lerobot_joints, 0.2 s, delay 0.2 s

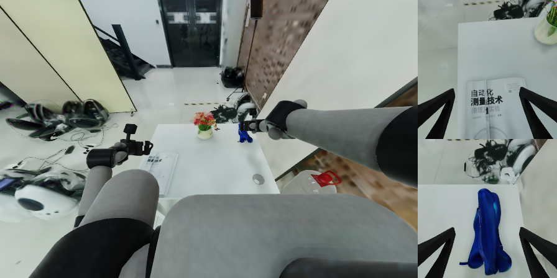R joints -55 -7 -40 4 53 2 -8, 701 -218 109, 77 1 -64, 2 -100 0, 89. L joints 27 37 42 -135 29 59 -28, 472 401 175, 77 -9 -63, -11 -99 0, 89. Torso joints 660. Base. Camera 63 58 637, 70 0 -72, -1 -100 0
{"right_j1.pos": -55.3, "right_j2.pos": -6.5, "right_j3.pos": -39.8, "right_j4.pos": 4.0, "right_j5.pos": 52.5, "right_j6.pos": 1.8, "right_j7.pos": -7.8, "right_grip.pos": 99, "left_j1.pos": 26.6, "left_j2.pos": 36.6, "left_j3.pos": 41.8, "left_j4.pos": -135.0, "left_j5.pos": 28.8, "left_j6.pos": 59.2, "left_j7.pos": -28.0, "left_grip.pos": 99, "t1.pos": 660.1, "forward.pos": 0.0, "left.pos": 0.0, "turn_left.pos": 0.0}

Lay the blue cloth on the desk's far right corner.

{"right_j1.pos": -54.8, "right_j2.pos": -6.5, "right_j3.pos": -39.8, "right_j4.pos": 4.0, "right_j5.pos": 52.4, "right_j6.pos": 1.4, "right_j7.pos": -7.8, "right_grip.pos": 100, "left_j1.pos": 27.0, "left_j2.pos": 36.4, "left_j3.pos": 40.9, "left_j4.pos": -134.2, "left_j5.pos": 28.3, "left_j6.pos": 57.6, "left_j7.pos": -27.7, "left_grip.pos": 99, "t1.pos": 668.7, "forward.pos": 0.0, "left.pos": 0.0, "turn_left.pos": 0.0}
